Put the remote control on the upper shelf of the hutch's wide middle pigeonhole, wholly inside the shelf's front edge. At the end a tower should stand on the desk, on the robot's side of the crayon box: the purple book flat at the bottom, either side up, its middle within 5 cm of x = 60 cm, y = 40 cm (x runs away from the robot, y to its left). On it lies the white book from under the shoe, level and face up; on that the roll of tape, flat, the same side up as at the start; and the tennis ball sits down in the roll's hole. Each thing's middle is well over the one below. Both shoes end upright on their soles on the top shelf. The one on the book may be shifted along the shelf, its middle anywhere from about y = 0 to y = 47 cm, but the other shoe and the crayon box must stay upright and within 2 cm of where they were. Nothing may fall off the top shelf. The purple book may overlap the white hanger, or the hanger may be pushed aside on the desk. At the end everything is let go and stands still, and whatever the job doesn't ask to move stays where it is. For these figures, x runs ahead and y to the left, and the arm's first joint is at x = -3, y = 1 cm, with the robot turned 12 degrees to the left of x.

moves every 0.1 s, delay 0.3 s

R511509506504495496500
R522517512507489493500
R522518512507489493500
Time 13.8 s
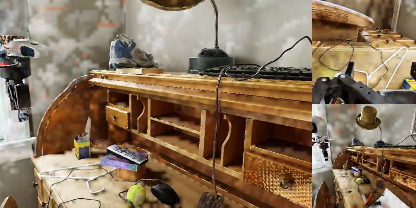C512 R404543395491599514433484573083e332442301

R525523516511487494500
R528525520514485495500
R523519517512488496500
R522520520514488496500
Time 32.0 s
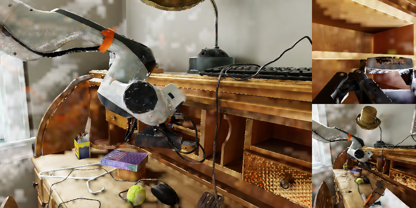C512 R512555436525539588404500527052e392487344

R505497502
R503497500
R502498499
R500498499
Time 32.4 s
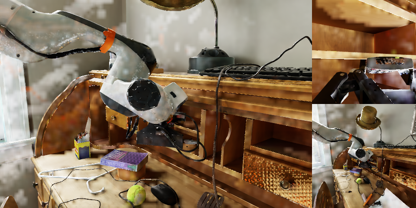C512 R513555438525540588404500527052e393489345

R499498499
R499498500
R498498500
R499498500
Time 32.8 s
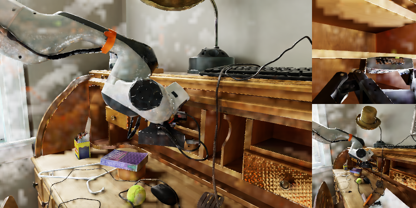C512 R514555438525540588404500528052e393490345

R498498500
R498498500
R498498500
R498498500
R498498500500499500521
R498498500500499500521
R498498500500499500521
R498499500500499500515
R498501499500499500506
R498502499
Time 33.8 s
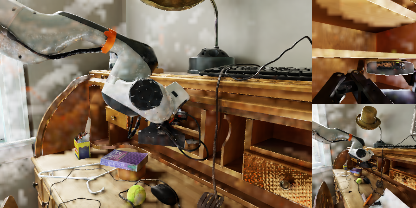C512 R514555438525540588404500528062e393490345

R498503499
R498503499
R498503499
R499503499
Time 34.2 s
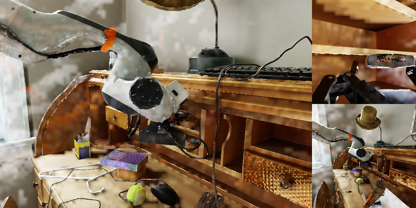C512 R514554438525540588404500527073e393490345

R499503499
R499502499
R505502494501507500500
R510501488501514499500
R517499485502519499500
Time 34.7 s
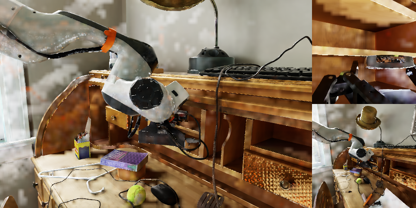C512 R514554438524540588404500527073e393490345

R519497486502521498500
R519495489502520498500
R520495489502520498500
R514496492501514498500
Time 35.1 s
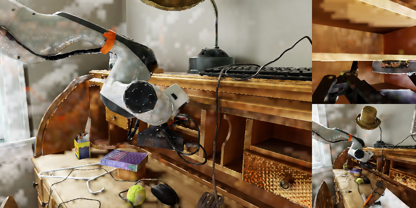C512 R517556435533539586407499537073e393489345

R514497494501514498500
R515496496501514498500
R517496497501514498500
R514496500501511498500
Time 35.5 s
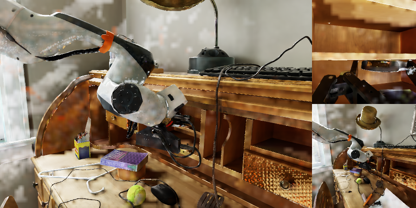C512 R522555432546538580414499550073e392489347

R514497502501511497500
R516498502502511497500
R517500503502512497500
R518502504501512497500
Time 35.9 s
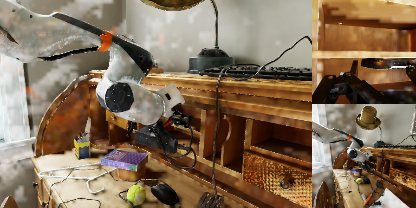C512 R524555430553537576418499558073e391489348

R518503504501512497500
R514503505500509498500
R511503504500507498500
R509502503500505498500
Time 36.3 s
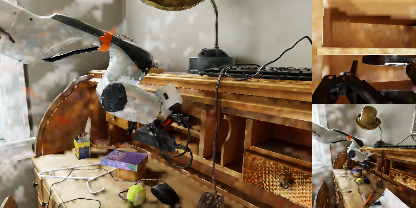C512 R527554430560536572423499564073e391490349

R508502502501504499500
R508502501501504499500
R508502501500504499500
R506502501500503499500
